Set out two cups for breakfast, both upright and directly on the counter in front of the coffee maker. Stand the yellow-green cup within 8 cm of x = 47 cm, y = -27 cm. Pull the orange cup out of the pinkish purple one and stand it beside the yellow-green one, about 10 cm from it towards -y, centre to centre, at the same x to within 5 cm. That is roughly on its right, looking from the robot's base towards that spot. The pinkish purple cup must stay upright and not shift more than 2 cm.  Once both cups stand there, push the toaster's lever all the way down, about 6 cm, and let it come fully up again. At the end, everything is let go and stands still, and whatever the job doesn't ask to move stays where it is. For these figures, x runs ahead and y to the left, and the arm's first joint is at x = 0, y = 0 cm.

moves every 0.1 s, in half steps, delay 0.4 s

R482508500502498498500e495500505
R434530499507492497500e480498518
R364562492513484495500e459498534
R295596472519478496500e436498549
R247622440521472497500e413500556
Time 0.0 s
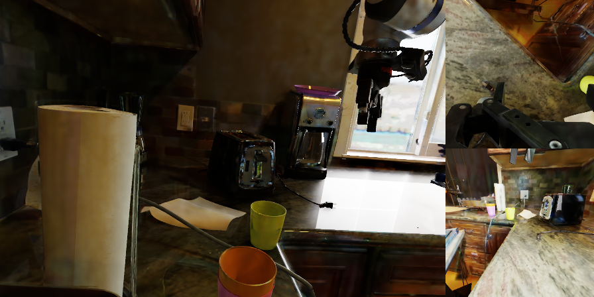C513 R589514406491596473430475433088e637421316

R313596447515480497500e431502544
R318598426512480501500e426506538
R329592412513480507500e427508531
R336588399512482509500e432510521
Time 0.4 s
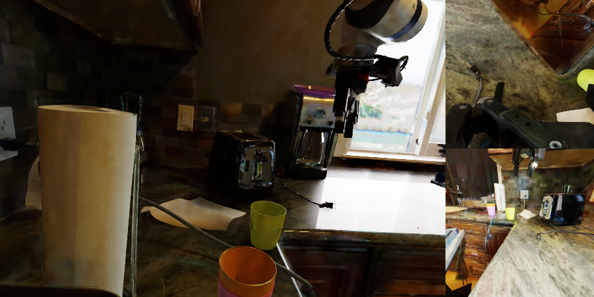C513 R569522404495598480437481425088e632421319

R371570407508486508500e445508514
R427542442505494505500e467506509
R470516481
R493500505
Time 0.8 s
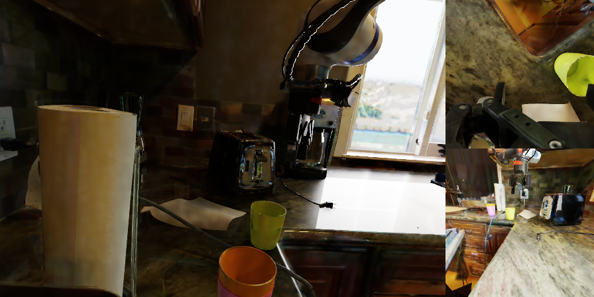C513 R539538391497599488447488416088e621421325

R498496508
R499496506
R499496504
R500496502
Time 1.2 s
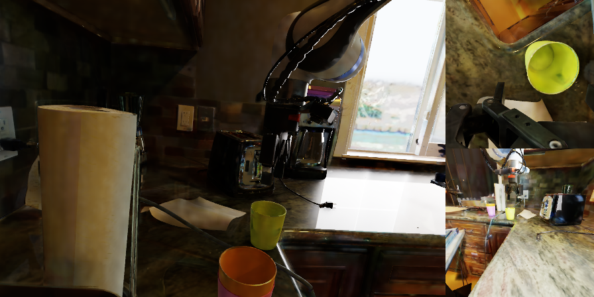C513 R527546381496599490453489413088e615422326

hold
hold
R500498498
R501498496
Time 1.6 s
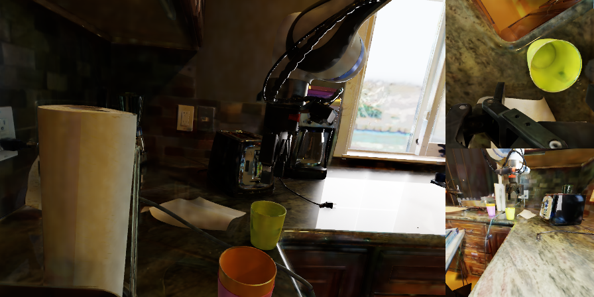C513 R527545382495599490452489413088e615422326

R503498497
R503498497
hold
hold
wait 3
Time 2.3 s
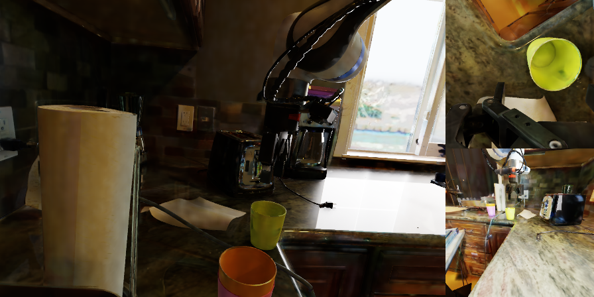C513 R527545382495599490451489413088e615422326

hold
hold
R504520501500498500460
R508540500500498500460
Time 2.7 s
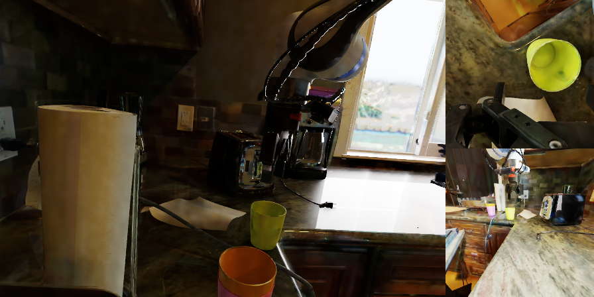C513 R527545382495599490451489413088e615422326

R510554500500498500460
R508560502498498500466
R505556505498498500477
R501550506498496500487
R498542508
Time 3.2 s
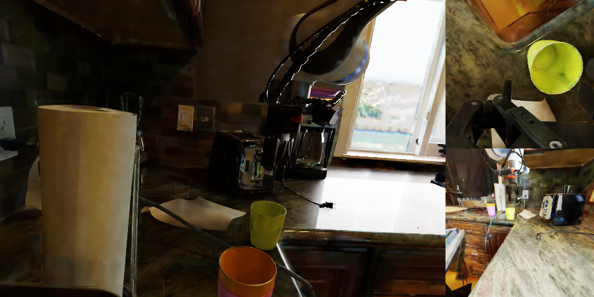C513 R528547382494599491451489414069e615422326

R496536509
R496532509
R494530507
R496528507
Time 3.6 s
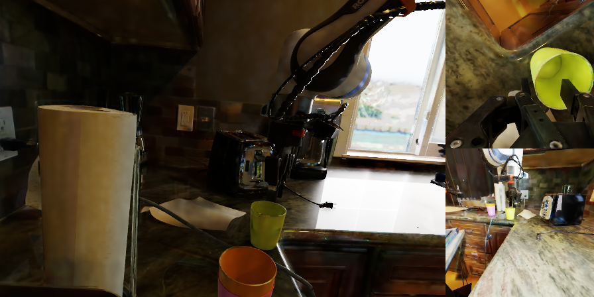C513 R529554381494599491450489414040e613423328

R496526507
R496524507498494500500
R494520507
R494516507498494500500
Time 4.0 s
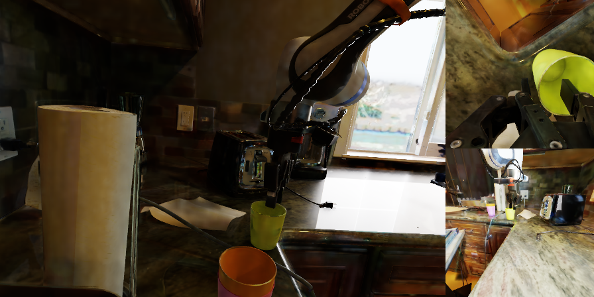C513 R529557381494599491449489414040e611424329

R494514507500494500500
R494512507500494500500
R494512507500494500500
R497512505498494500500
